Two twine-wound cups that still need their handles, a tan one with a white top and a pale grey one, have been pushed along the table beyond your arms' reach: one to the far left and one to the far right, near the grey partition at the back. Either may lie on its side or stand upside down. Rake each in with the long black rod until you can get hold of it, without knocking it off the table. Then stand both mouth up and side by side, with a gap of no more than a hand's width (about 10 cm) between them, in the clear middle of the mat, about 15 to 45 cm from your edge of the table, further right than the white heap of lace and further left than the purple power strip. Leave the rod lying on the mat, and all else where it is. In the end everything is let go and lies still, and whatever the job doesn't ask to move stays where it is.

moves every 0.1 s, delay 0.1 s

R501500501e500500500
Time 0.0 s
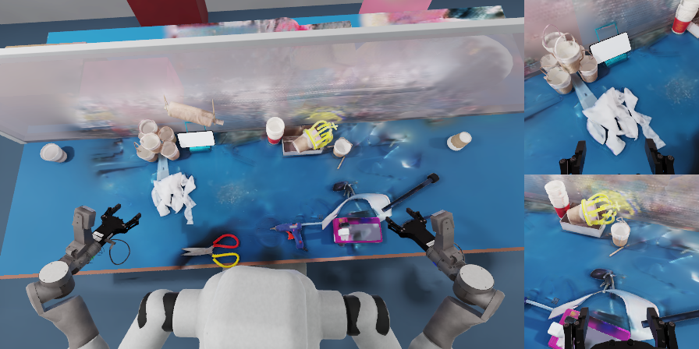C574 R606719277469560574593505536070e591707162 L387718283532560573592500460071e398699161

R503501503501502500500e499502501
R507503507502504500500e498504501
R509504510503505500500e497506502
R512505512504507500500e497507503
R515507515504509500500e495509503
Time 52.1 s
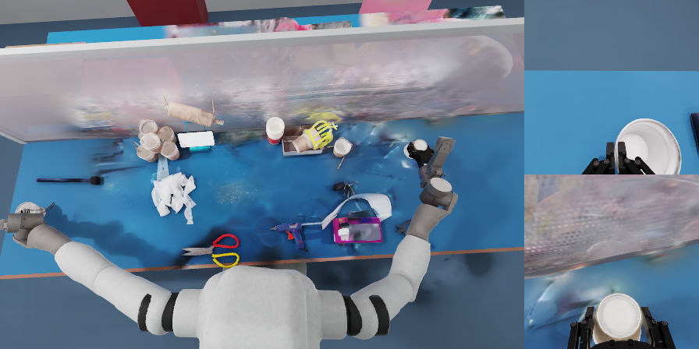C574 R655752351519550585597500478056e604722224 L262756279430570514502482598004e378708232

L499492500
L499497500
hold
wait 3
L500499504501501501497e501501499
L502497514502505503497e502505496
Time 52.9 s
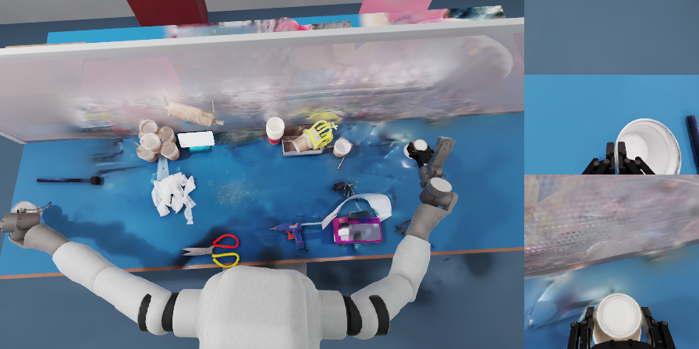C574 R655752351519550585597500478056e604722224 L262754280430570515502481598004e378709231

L507494528504511505497e505510492
L515494541506516506497e507515487
L525493551508521508497e509519482
L539492557508525508497e512521477
L555495559509529507497e513521472
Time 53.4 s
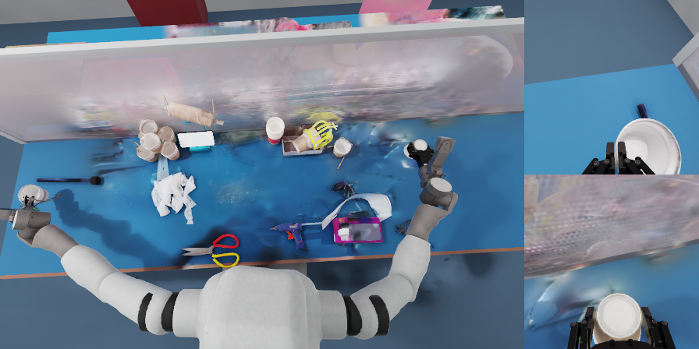C574 R655752351519550585597500478056e604722224 L272749302432558545534471589004e381715224

L572495559510532506497e514520467
L589497551509533504497e516518462
L603498542509535502497e516515459
L612497529510535500497e517510457
L617497515509533498497e517507456
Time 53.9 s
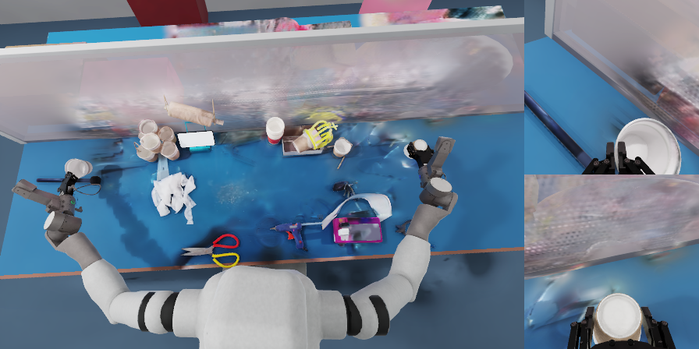C574 R655752351519550585597500478056e604722224 L319745327471541586579459546004e388722207

L616495503508531497497e516502457
L610492493507529496497e515499461
L597491485506525496497e514497465
L580490482505520496497e512495471
L559492484503515496497e509495478
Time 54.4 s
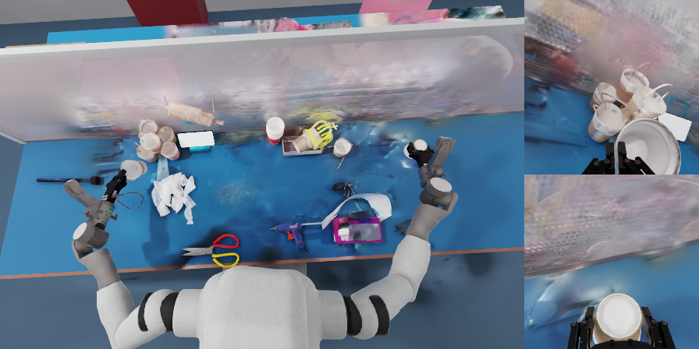C574 R655752351519550585597500478056e604722224 L371740324518529594587450499004e394723190

L535495489502509498497e505497487
L513498495501503499497e503499494
L502500498
hold
hold
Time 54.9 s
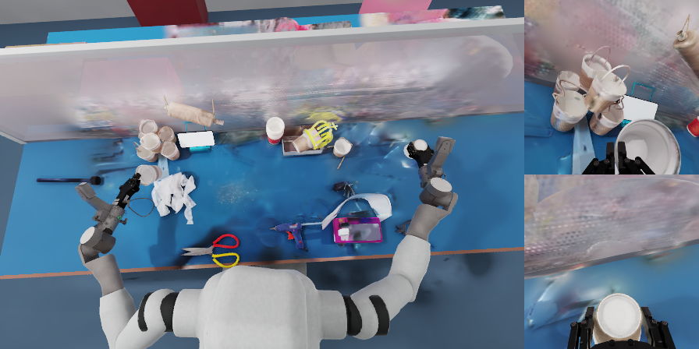C574 R655752351519550585597500478056e604722224 L380739321526527593585449491004e396722185

hold
L503501500e501501500
L512505505500502499497e501504504
L525509511499506498497e502507510
L539513517499509497497e503511517
L552513522500512496497e504514522
L565514525501515496497e505516527
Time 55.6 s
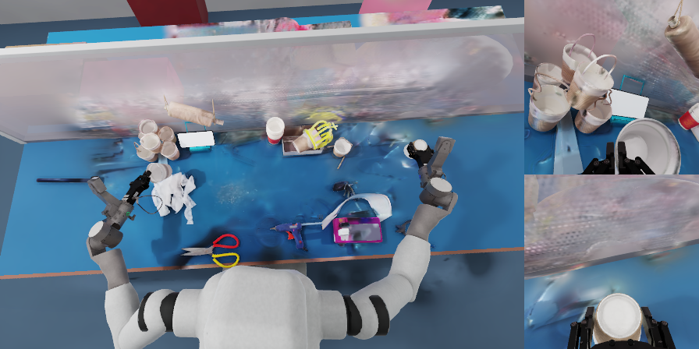C574 R655752351519550585597500478056e604722224 L391743326535527590583446484004e397725190

L576512526501517496497e506516532
L587510526501520497497e507516537
L596505524501523498497e507514542
L602501520501525499497e507512546
L605497514502526502497e508509549
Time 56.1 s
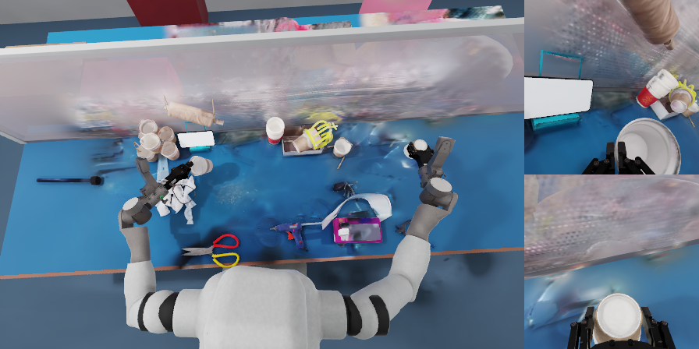C574 R655752351519550585597500478056e604722224 L438749337567525570568443454004e401732209

L606496507503527504497e508505550
L604495500504528506497e508501552
L597497492504528509497e509497553
L588498486504528511497e509493552
L577501482505527513497e508489551
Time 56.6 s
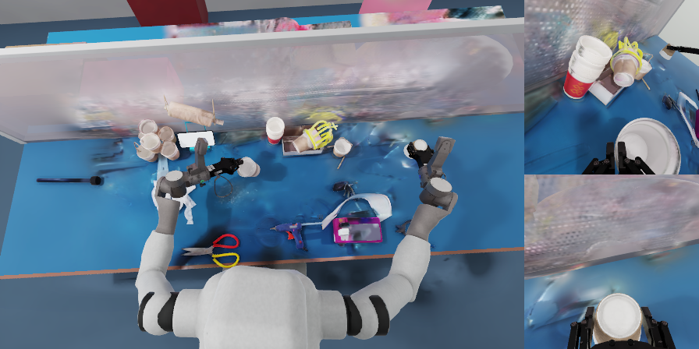C574 R655752351519550585597500478056e604722224 L487749334589533532545454424004e405733233

L565505481506525515497e508485548
L552509480506522517497e507483544
L540511481505520517497e507481540
L529513483505518517497e507480536
L519514488506515516497e506481530
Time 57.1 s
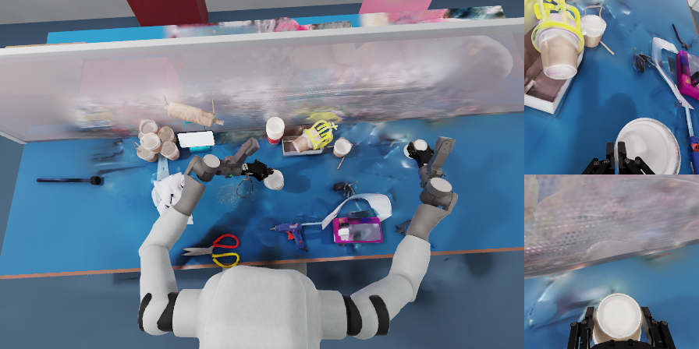C574 R655752351519550585597500478056e604722224 L509753325584554505525470408004e409726252

L511513491505512514497e505482525
L505511494504509512497e504485520
L502508497503507509497e503488514
L501505498502504505497e502493509
L500502500501502503497e501497504
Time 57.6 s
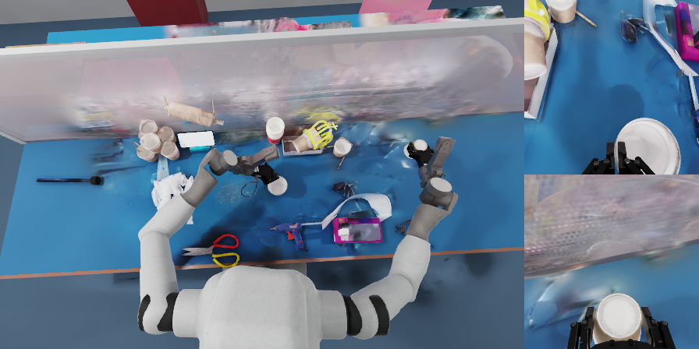C574 R655752351519550585597500478056e604722224 L513759321571570496513481403004e411719263

hold
hold
hold
hold
L501503500
L501505500
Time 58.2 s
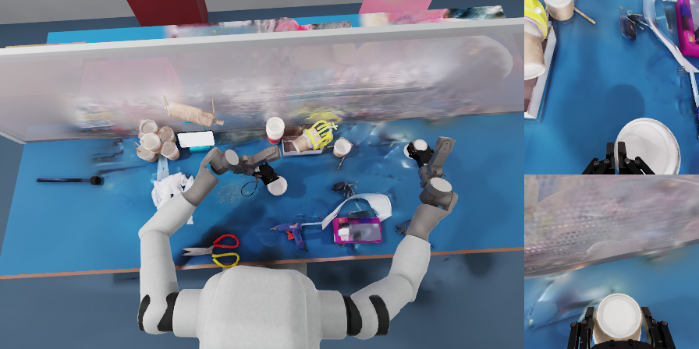C574 R655752351519550585597500478056e604722224 L513759321570571496513482403004e411718263

L500506499
L500506499
L500506500
L500505500
L500505500
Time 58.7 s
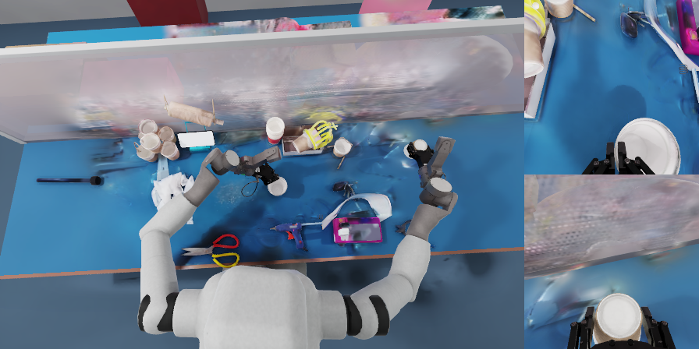C574 R655752351519550585597500478056e604722224 L513761321570571496513482402004e412719263

L500505499
L500505500
L500505500
L500505500
L500506499
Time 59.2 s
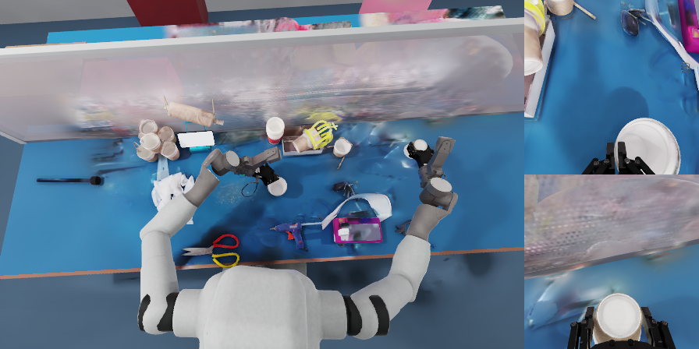C574 R655752351519550585597500478056e604722224 L513763321570571496513482402004e412719263

L500506499
L500505499
L501504500
L501503500500499499523
L500502499500499500523
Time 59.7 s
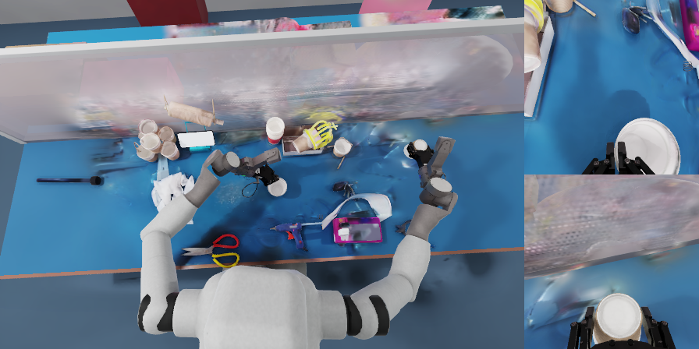C574 R655752351519550585597500478056e604722224 L513765321570571496513482403008e412720262

L500500499500500500517
hold
hold
hold
hold
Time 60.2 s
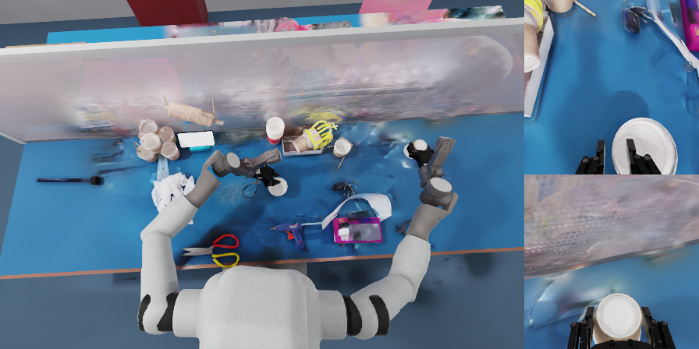C574 R655752351519550585597500478056e604722224 L514765321571571496513482403025e412720262

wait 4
L495496500
L491492501
L489489502
L490488501
L490488501
L490488501
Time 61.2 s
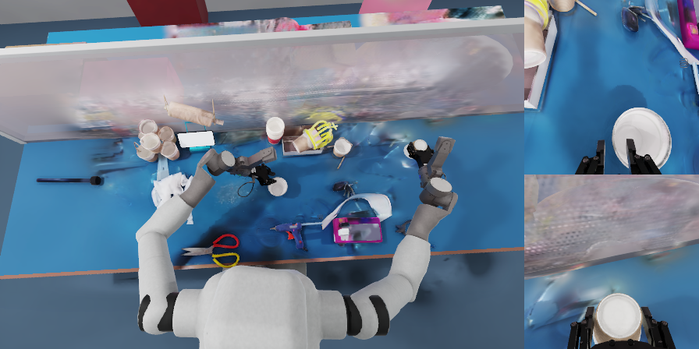C574 R655752351519550585597500478056e604722224 L509761321570571496513482403025e409718262

L493492501
L493492500500500500540
L492490500500500499540
L490487501501500499533
L493492501500500500514
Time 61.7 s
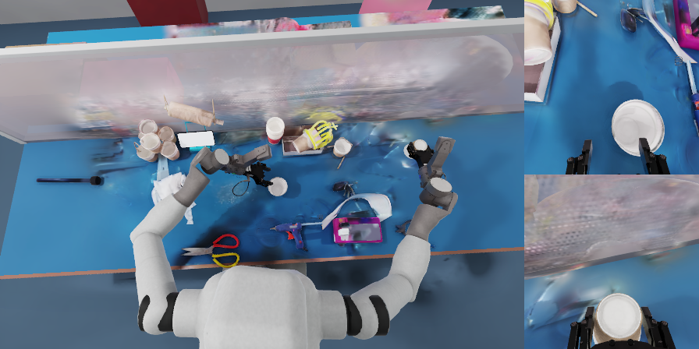C574 R655752351519550585597500478056e604722224 L505757321571571496513482403061e406717261

L498496500500500500505
hold
hold
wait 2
L505496498500499497500e500504496
L514485494500496489500e500513487
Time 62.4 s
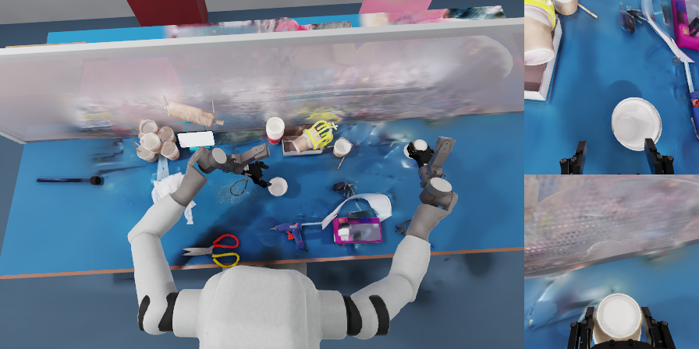C574 R655752351519550585597500478056e604722224 L504755321571570496513482402070e404717260

L523470489499493479500e500523474
L521457489499489472500e500529462
L509449494498485470500e501531453
L494448498497482472500e501528450
L483453503497481475500e501522451
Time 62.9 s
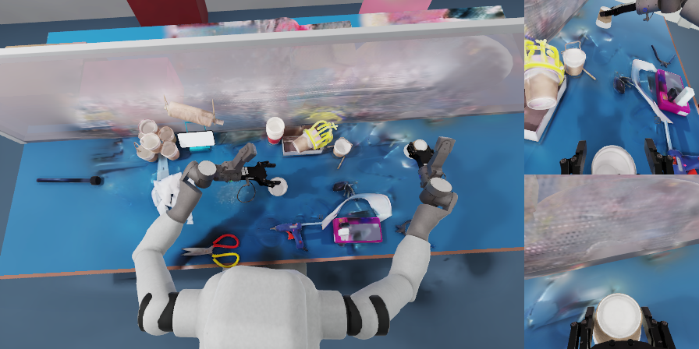C574 R655752351519550585597500478056e604722224 L510732319594531514524470407070e404728244

L478464503497484481500e500515458
L482480502498489489500e501509473
L492492501500495496500e501504488
L499498500
hold
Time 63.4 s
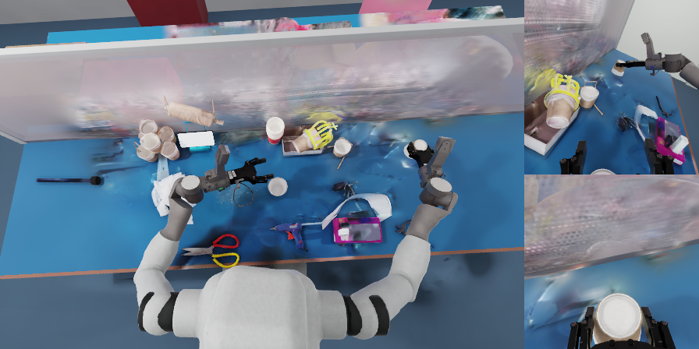C574 R655752351519550585597500478056e604722224 L504722320595515529532463413070e403733231

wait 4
R492496501501498502490e501499498
R469486503503492507490e503499494
R438474504504484512490e504498488
R411462499505477516490e506497484
R392454489505472518490e507496480
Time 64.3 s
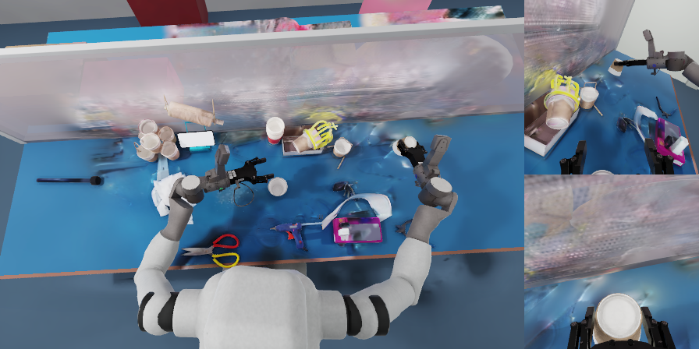C574 R631743353493546589598518499056e605721220 L504722320595515529532463413070e404733231

R385453476504470518490e507495479
R391457466503471516490e506495481
R411466464501475512490e505496485
R445479474500484507490e503497491
R479491489500494503490e501498496
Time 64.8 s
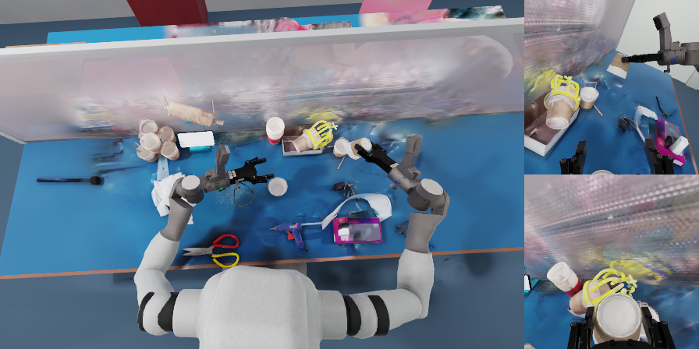C574 R583723340444533576581541541056e607720213 L504722320595515529532463413070e404733231

R496499497
hold
hold
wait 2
R492501500499499503490e498502501
R471506500498497511490e491509502
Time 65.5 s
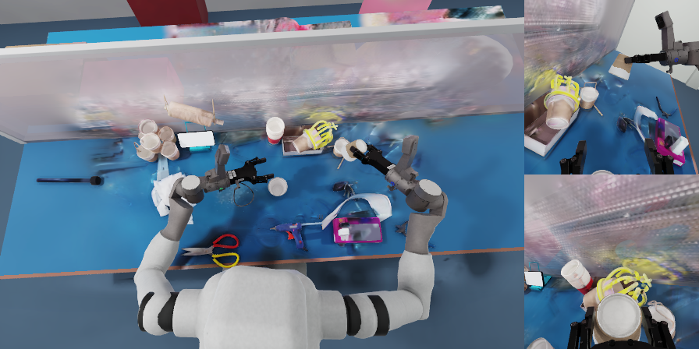C574 R581722339443532575580543542056e606721212 L504722320595515529532463413070e404733231

R444511499495494521490e482518505
R421511496492492529490e474524508
R408505494491490533490e469525510
R404498490490488533490e467524511
R411492489490488530490e468521512
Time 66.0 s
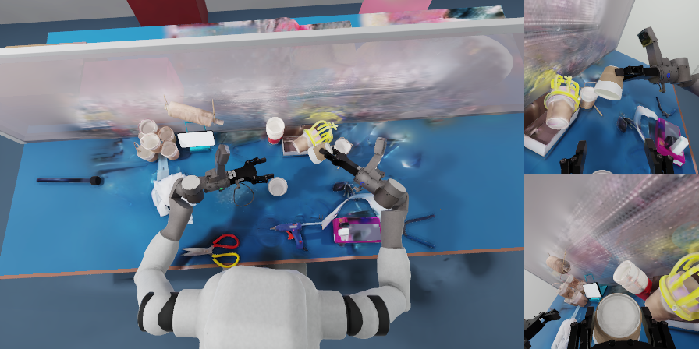C574 R543725338423506563542580543056e596729216 L504722320595515529532463413070e404733231

R428489489492490523490e473515510
R455492492495493514490e483509507
R481495497498497506490e493504504
R496498501
hold
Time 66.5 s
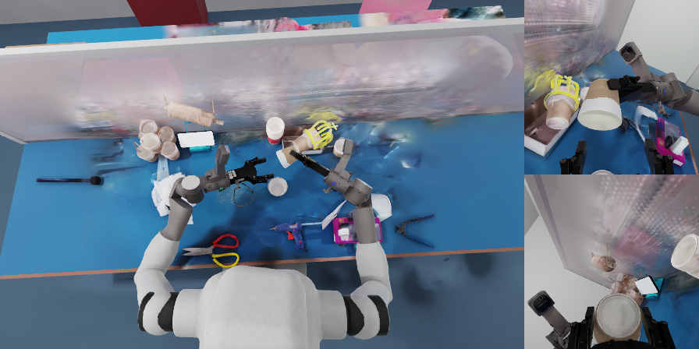C574 R523722335417492555518590539056e588734219 L504722320595515529532463413070e404733231

hold
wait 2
L506499500499500500464
L512498501498499501464
L516497501499499502476
L516496501499500502493
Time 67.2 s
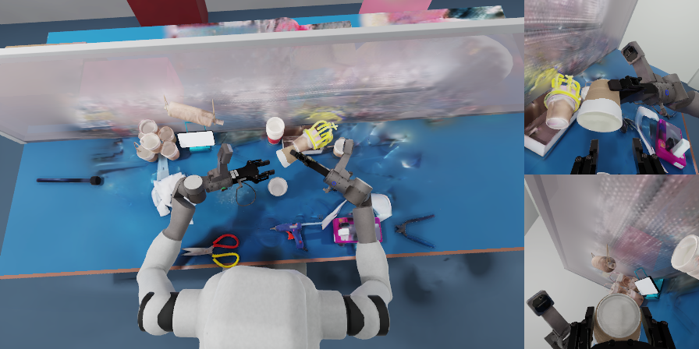C574 R523721335417492555518590539056e588734219 L507722321594517531535462414035e406734232

L514497501
L512497501499500501500
L511499501
L511499500499500501500
L508499500
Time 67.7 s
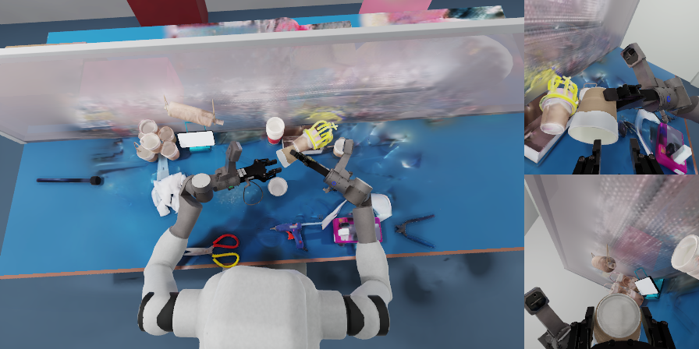C574 R523721335417492555518590539056e588734219 L513721321593519531536461415034e410735235

L506500500
L506501501
L507502502
L507501502
L506501502
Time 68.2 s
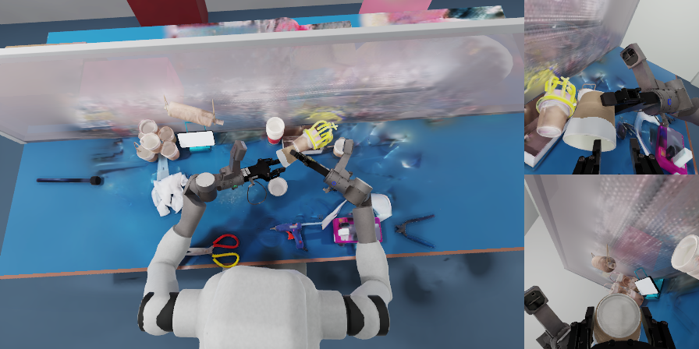C574 R523721335417492555518590539056e588734219 L516721322593519531536461415034e413736236

L505502501
L505502501
L505501501
L504501501
L504501502
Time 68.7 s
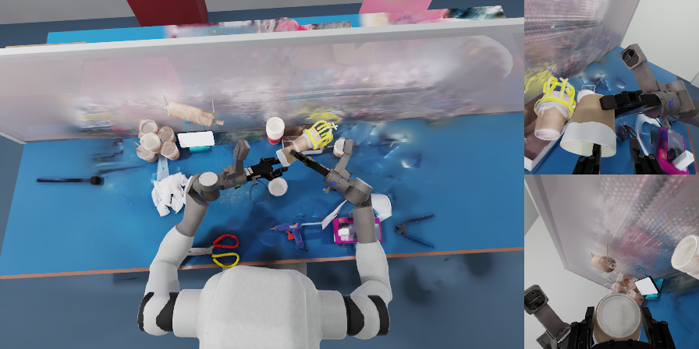C574 R523721335417492555518590539056e588734219 L518721322593519531536461415034e414736237

L504501502
L504501501
L504502501
L505502501
L505501501
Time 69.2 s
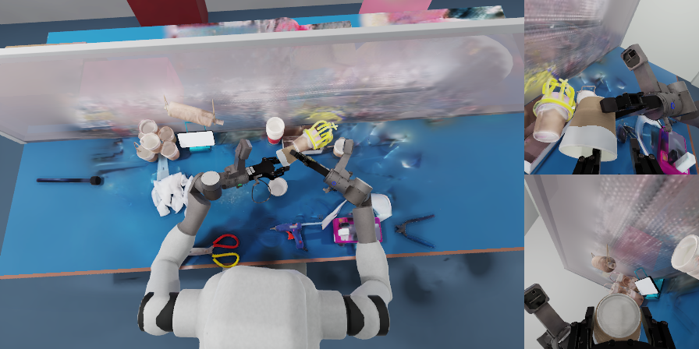C574 R523721335417492555518590539056e588734219 L519722323593519531536461415034e415736238

L504501501
L504501501
L503501501500500500466
L501500500500500500466
L500501500500500501479
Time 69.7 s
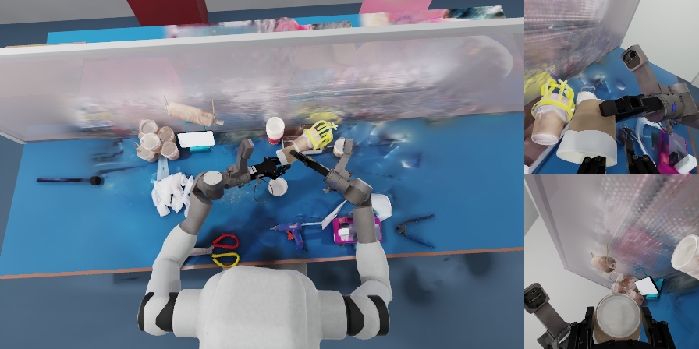C574 R523721335417492555517590539056e588734219 L521723324593520531537461415008e416736239

L501499498500500500492
L501499498500500500493
L501499498500501500493
hold
hold
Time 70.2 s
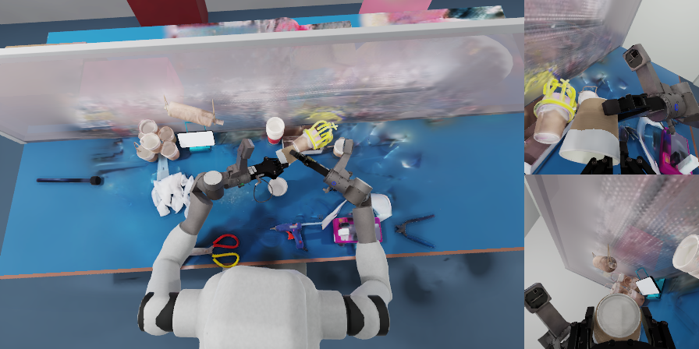C574 R523721335417492555517590539056e588734219 L520723324593520532537461415008e416736239

hold
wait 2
R500501500500500499515
R500501500500500499515
R500501500500500500512
R499497499 L498502504
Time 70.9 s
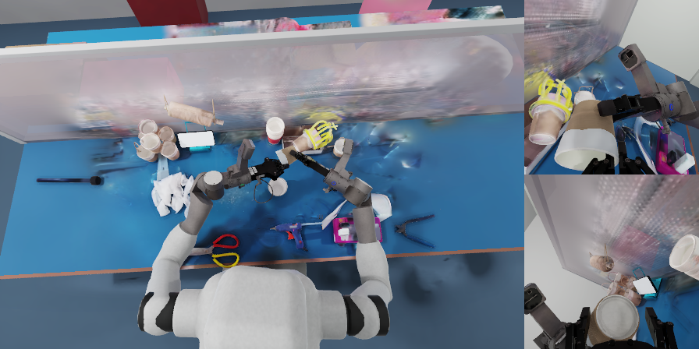C574 R523722335417493555519590539069e588734219 L521722323593519530535461415005e416736239

R499498499 L498502504
R499498499 L499502503
L499501502
hold
hold
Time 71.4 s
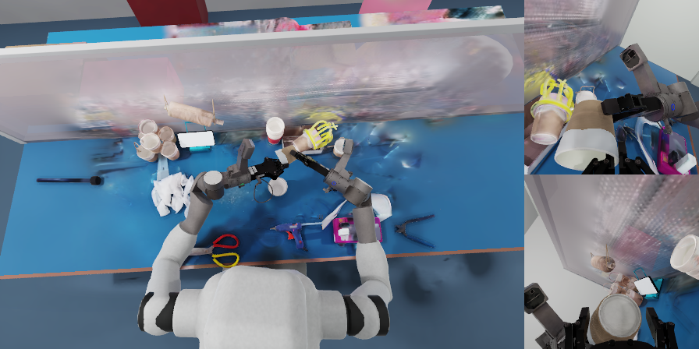C574 R523722335417493555518590539069e589734218 L521722323593520530536461415005e416736239

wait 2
R511501494e506497492
R529503482e518491479
R535505479e521489475
R520506488e512493485
R506503496
hold
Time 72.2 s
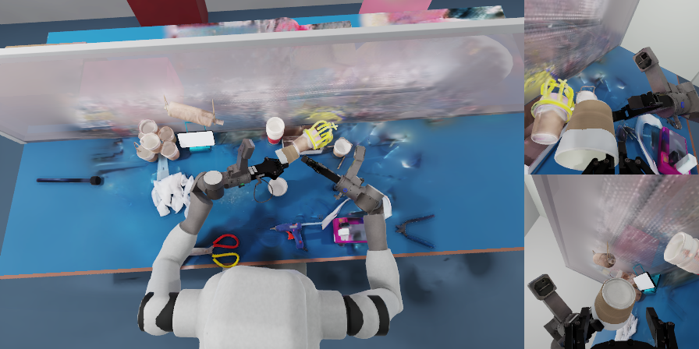C574 R532722329417492555518590540069e594731212 L521722323593520531536461415005e416736239

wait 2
L499500501502500501496e499500500
L497498503507500503496e494497502
L496495504515502505496e486492506
L494495504522505510496e479487510
L492498501527508514496e475483513
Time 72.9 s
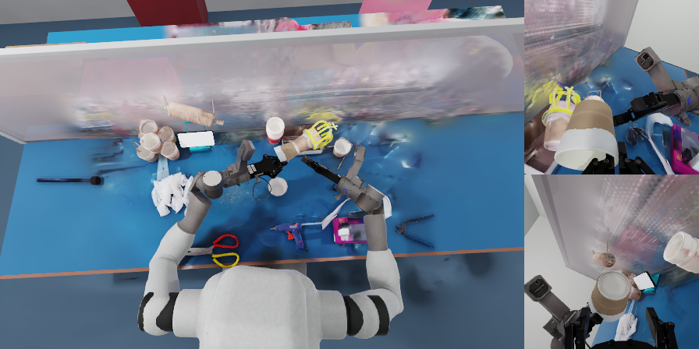C574 R533722329417492555518590539069e594731212 L519721325592520533537477410005e413734241

L489502498531511517496e471479513
L486512493533515522496e468475513
L480522489533518527496e467472512
L473532486531520530496e468470509
L463542486529522533496e469469506
